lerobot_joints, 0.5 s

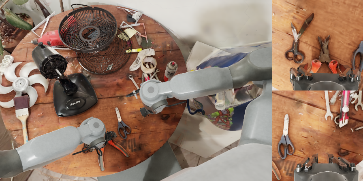R joints 19 42 -76 115 157 -17 72, 347 -143 99, 1 0 -100, 1 -100 0, 26. L joints 157 56 -84 -107 -158 3 -57, 324 105 26, 0 1 -100, 11 -99 -1, 89. Camera 135 22 1075, 34 -15 -93, -41 -91 0
{"right_j1.pos": 19.0, "right_j2.pos": 41.5, "right_j3.pos": -75.8, "right_j4.pos": 114.6, "right_j5.pos": 157.4, "right_j6.pos": -16.9, "right_j7.pos": 71.6, "right_grip.pos": 29, "left_j1.pos": 157.1, "left_j2.pos": 56.2, "left_j3.pos": -84.3, "left_j4.pos": -106.9, "left_j5.pos": -158.2, "left_j6.pos": 3.5, "left_j7.pos": -57.3, "left_grip.pos": 99}

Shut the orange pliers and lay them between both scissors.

{"right_j1.pos": 19.0, "right_j2.pos": 41.5, "right_j3.pos": -75.8, "right_j4.pos": 114.6, "right_j5.pos": 157.4, "right_j6.pos": -16.9, "right_j7.pos": 71.6, "right_grip.pos": 28, "left_j1.pos": 159.4, "left_j2.pos": 56.7, "left_j3.pos": -85.1, "left_j4.pos": -105.3, "left_j5.pos": -157.0, "left_j6.pos": 3.6, "left_j7.pos": -56.9, "left_grip.pos": 100}
